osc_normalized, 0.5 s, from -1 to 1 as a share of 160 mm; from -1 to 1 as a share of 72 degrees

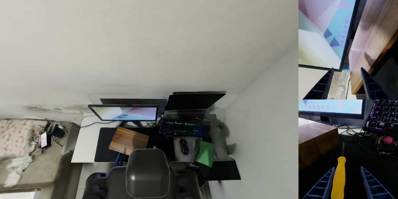R 191 -125 53, 90 29 -32, 31 -95 1, 51. L 179 193 130, 99 -10 -11, -13 -24 -96, 51. Camera 76 -38 1239, 48 -1 -87, -2 -100 0

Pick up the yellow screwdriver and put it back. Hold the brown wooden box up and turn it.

[-0.025, 0.030, -0.033, 0.011, -0.034, -0.010, -0.01, -0.072, -0.057, -0.132, 0.094, -0.055, -0.029, -0.01]
